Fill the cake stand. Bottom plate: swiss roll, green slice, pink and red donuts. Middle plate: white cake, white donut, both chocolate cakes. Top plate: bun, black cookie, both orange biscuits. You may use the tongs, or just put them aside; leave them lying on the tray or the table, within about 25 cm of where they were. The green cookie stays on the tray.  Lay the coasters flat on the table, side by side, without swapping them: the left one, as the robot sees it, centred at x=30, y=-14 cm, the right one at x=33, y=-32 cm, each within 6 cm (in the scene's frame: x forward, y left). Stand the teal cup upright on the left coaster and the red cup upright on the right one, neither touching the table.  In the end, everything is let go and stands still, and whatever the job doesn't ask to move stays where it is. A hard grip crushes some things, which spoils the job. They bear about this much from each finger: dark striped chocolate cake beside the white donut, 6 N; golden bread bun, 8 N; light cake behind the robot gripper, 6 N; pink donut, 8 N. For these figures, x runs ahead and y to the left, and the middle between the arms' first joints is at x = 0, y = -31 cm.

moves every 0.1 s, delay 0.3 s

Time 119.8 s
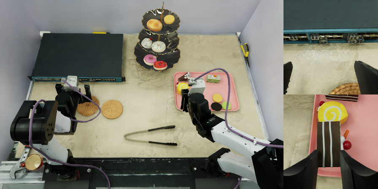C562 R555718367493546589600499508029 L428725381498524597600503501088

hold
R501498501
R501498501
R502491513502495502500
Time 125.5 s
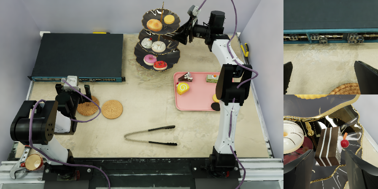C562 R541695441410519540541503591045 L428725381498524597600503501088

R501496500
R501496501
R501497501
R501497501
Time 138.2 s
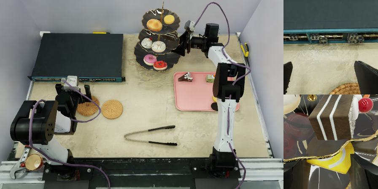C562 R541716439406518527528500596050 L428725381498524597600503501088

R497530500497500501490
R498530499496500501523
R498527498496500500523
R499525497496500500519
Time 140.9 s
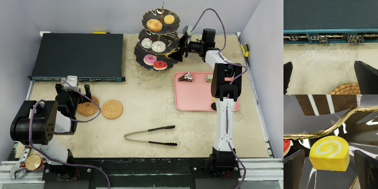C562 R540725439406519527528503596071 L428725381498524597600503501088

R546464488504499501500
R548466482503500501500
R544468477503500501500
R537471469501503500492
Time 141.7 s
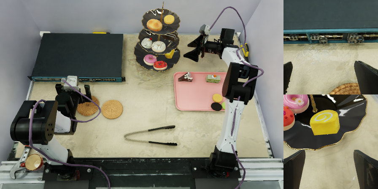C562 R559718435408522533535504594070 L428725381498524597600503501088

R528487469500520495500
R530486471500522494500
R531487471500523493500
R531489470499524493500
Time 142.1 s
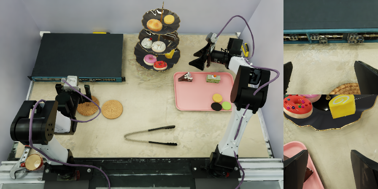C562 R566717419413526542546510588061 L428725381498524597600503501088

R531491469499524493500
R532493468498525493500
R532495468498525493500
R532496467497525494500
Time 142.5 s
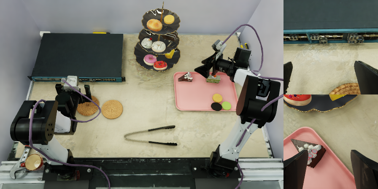C562 R573715408426533558564510576061 L428725381498524597600503501088

R532498466496524494500
R532499465496524494500
R532501463495525494500
R531504460494525494500
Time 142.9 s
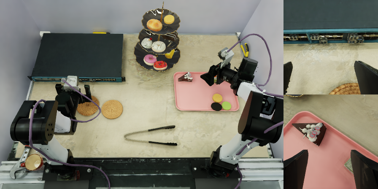C562 R580713396442540571580508560061 L428725381498524597600503501088

R530507460492524495500
R524509469493518497500
R521512472492516498500
R517516474492514499500
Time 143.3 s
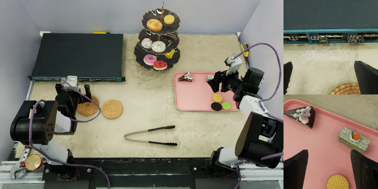C562 R588710386462544582591503541061 L428725381498524597600503501088

R515517473492514499500
R514513476494512499500
R511511482495509499500
R509514486496507500500
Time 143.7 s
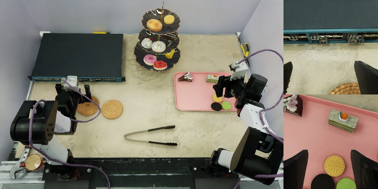C562 R593710379476548584596501527061 L428725381498524597600503501088

R506517489496505500500
R505520489496505501500
R506516492498504500500
R506514494499504500500
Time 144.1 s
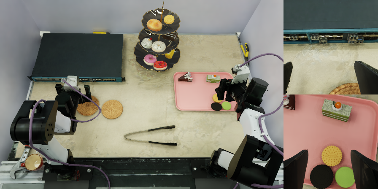C562 R596712375483551585598500520061 L428725381498524597600503501088

R507512496500504499500
R506508497501503499500
R506506498
R505505499
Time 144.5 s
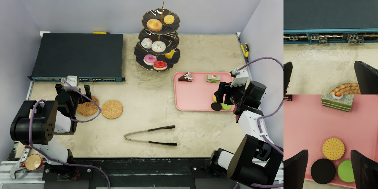C562 R596716373484553583598502518061 L428725381498524597600503501088

R505504499
R505505499
R504505498
R504504498
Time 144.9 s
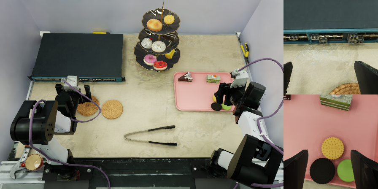C562 R596716373485553583599501517061 L428725381498524597600503501088

R502502500
hold
hold
hold
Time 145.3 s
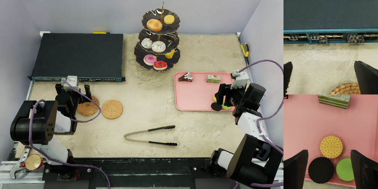C562 R597717372486553584599501516061 L428725381498524597600503501088

R500502499
R499502499
R499502499
R499502499
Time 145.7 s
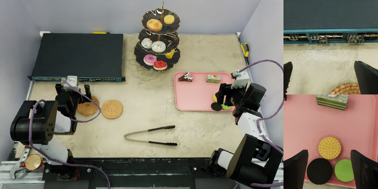C562 R597717372487552584599500515061 L428725381498524597600503501088

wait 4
R499509507
R498518515
R498528516
R497530515
R500521512504500498500
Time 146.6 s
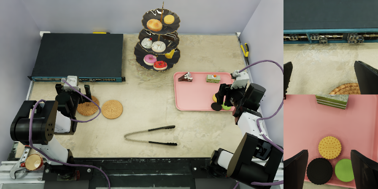C562 R598719373487553584599501515061 L428725381498524597600503501088

R502513512506500497500
R503506512507500497500
R502505511507500497500
R501501509505500498500
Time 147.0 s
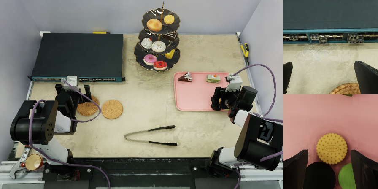C562 R596732374486558580599504515061 L428725381498524597600503501088

R500499506504499498500
R498499503502499499492
R498499502501499500492
R498499502501499500484
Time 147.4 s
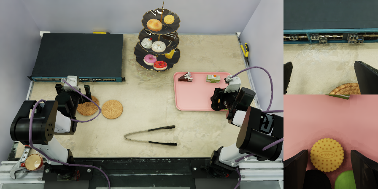C562 R597734376487554583599501514061 L428725381498524597600503501088

R498499502501499500484
R498499502500499500484
R498499501500499500484
R498499501500500500492
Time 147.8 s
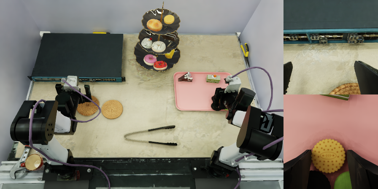C562 R598734377488553584599501514051 L428725381498524597600503501088

R500499501500500500492
R500493501500500500492
R501487500
R501476500
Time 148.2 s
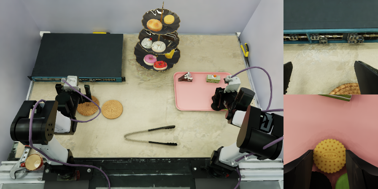C562 R597734377487553584599501515045 L428725381498524597600503501088

R502466501
R502458504
R502457503
R501473500
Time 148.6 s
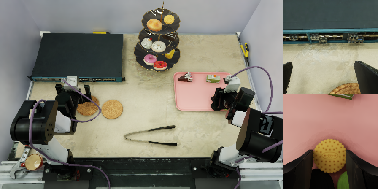C562 R596732376487554583599501515045 L428725381498524597600503501088

R500486497
R500496496
R501496498
R502493500
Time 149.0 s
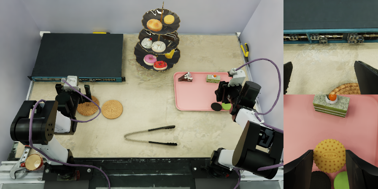C562 R597721378487552585599500515045 L428725381498524597600503501088

R502492502
R502491503
R503491503
R502493502
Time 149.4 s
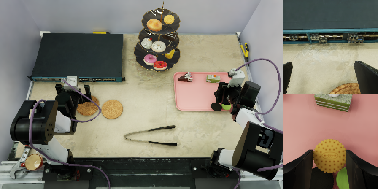C562 R596723376486555583599502515045 L428725381498524597600503501088

R501497501
hold
hold
hold
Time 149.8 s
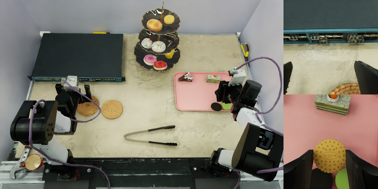C562 R597720377487553584599501515045 L428725381498524597600503501088

R492490506501498500490
R483480511501495500490
R476470516502493500490
R471465517502492501490
R471468515500493501490
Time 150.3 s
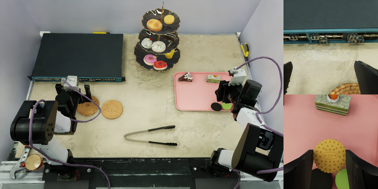C562 R596719378486553583599501516045 L428725381498524597600503501088

R472472513498493502490
R472474512498493502490
R473476512498493502490
R472479512497493502490
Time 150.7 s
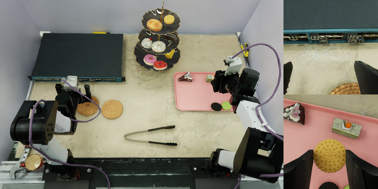C562 R588707385478549584597499526045 L428725381498524597600503501088

R471481513496493502490
R471481514496493502490
R472482514496493502490
R473481514496493501490
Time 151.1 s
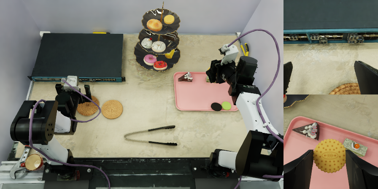C562 R579695390470546584594498534045 L428725381498524597600503501088

R472482515496493501490
R471481515496493501490
R471482515496492501490
R472482514496492501490
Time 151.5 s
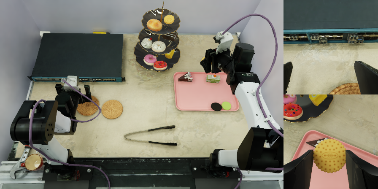C562 R571684395463545581591499542045 L428725381498524597600503501088

R472482515496492501490
R470483514496491501490
R468483514496491501490
R467484515496490501490
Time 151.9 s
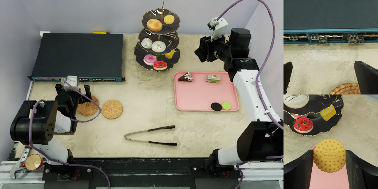C562 R562673401457543579587498549045 L428725381498524597600503501088

R466485515496490501490
R466490519495491501490
R465497521495492501490
R466506524495494501490
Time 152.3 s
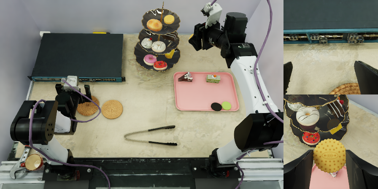C562 R554663407451542576583498555045 L428725381498524597600503501088

R467514526494495500490
R469518528494497500490
R472519529495499500490
R481518521496501500490
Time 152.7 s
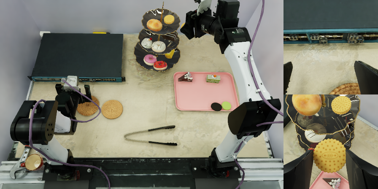C562 R544657415445541573579498561045 L428725381498524597600503501088

R485518518496501500490
R487516517497501500490
R486514518
R487519515
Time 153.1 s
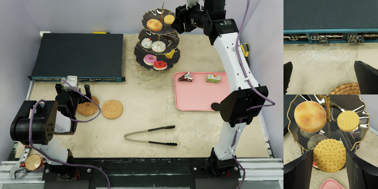C562 R537660422443543570577500563045 L428725381498524597600503501088

R490522511497501499490
R492521509
R494517508
R494518508
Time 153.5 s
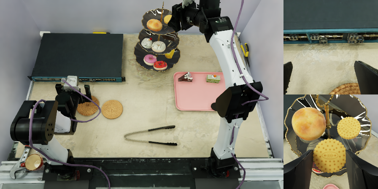C562 R534662426443543570577500563045 L428725381498524597600503501088

R494521509
R494523509
R494525509
R494522508499501500516
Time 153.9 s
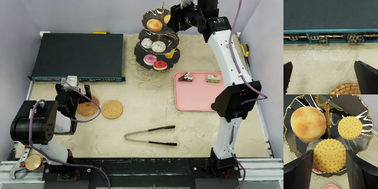C562 R533663426443544570578500563045 L428725381498524597600503501088

R494518507499501500516
R494515507499501500513
R495513506
R495514506
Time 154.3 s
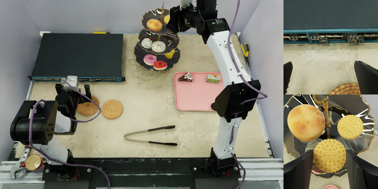C562 R533665427444544570578500563052 L428725381498524597600503501088

R495514506
R496514505
R497514504
R499510502
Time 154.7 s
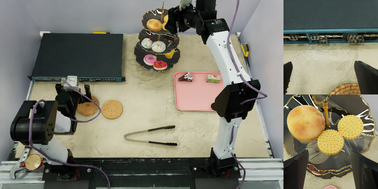C562 R533665427444543571578500562060 L428725381498524597600503501088

R500503501
R500498500
R500496500
R500497499
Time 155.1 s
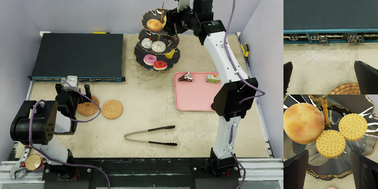C562 R532670429444545570578501562060 L428725381498524597600503501088

R500497499
R500497499
R500497499
R500497499
R500497499
R500497499
R500497499
R502489497
R503481495
R508475489
R513474484
R522483473
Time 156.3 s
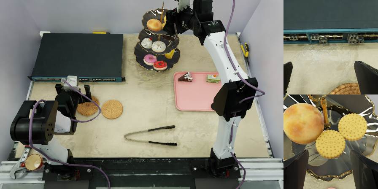C562 R532669429444545570579501562060 L428725381498524597600503501088

R528483463
R535481455499500500500
R536480454500500501500
R534491457498503500492
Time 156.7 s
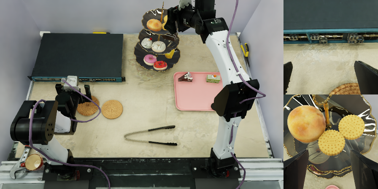C562 R533666426445545570579501561060 L428725381498524597600503501088

R532504460494506500492
R531518465490510500484
R532525469486515500484
R535530471484519500484
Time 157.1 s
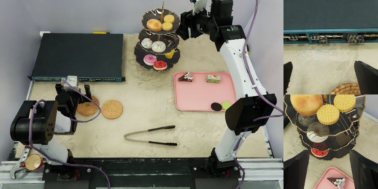C562 R544661414448546572581502558055 L428725381498524597600503501088

R536531471483522500484
R538533470482523500484
R538532470482524500484
R538532470482524500485
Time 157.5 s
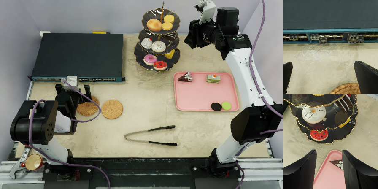C562 R552668406456553572588508548034 L428725381498524597600503501088

R538533469482524499487
R538534468482524499490
R538534467482524499493
R538534466482524500500
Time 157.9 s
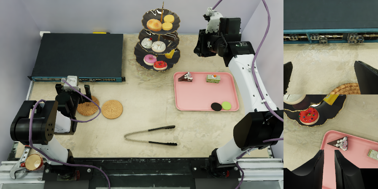C562 R561677399471564571595513527012 L428725381498524597600503501088

R538533466481524500500
R537533465481524500500
R536533465481524499500
R535535463481524499500
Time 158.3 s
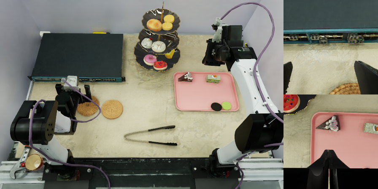C562 R570686392485575565599516504000 L428725381498524597600503501088

R535534462481524499500
R536534462480524499500
R535534462480524499500
R534536462479523499500
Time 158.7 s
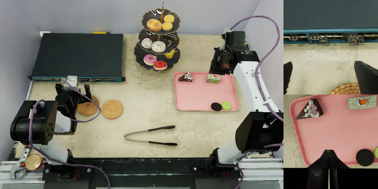C562 R579695385498584554597515481000 L428725381498524597600503501088

R532538462479522499500
R524533467481517499500
R520531470483514499500
R517527472485512500500
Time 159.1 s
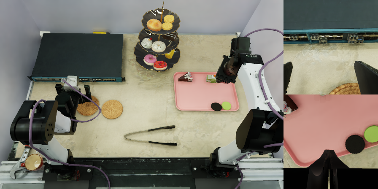C562 R589702379508590543590512459000 L428725381498524597600503501088

R517527473485512500500
R516526474486511500500
R511520477487508499500
R507519479489505499500
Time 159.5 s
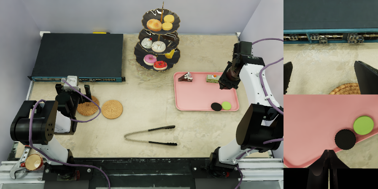C562 R593708375512593533585508448000 L428725381498524597600503501088

R506517481491504499500
R506519481491504499500
R506519484492504499500
R507518487493504499500
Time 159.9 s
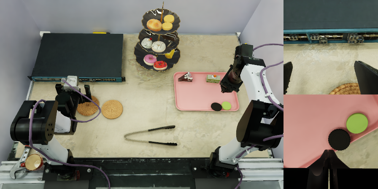C562 R596712372514595527581505441000 L428725381498524597600503501088

R508518489493503499500
R507516489494503499500
R507513489494503499500
R506510488494502499500
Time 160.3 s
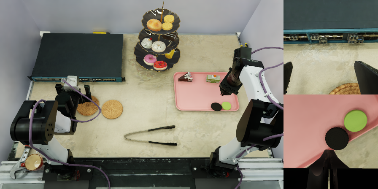C562 R596715370514596524580503440000 L428725381498524597600503501088

R506508489494502499500
R505508489494502499500
R505508489494502499500
R504508489495502499500
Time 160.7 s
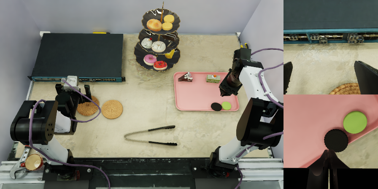C562 R597717370514596524580503439000 L428725381498524597600503501088

R503506490495501499500
R501503492497501500500
R500501495
R499500497
R499500497
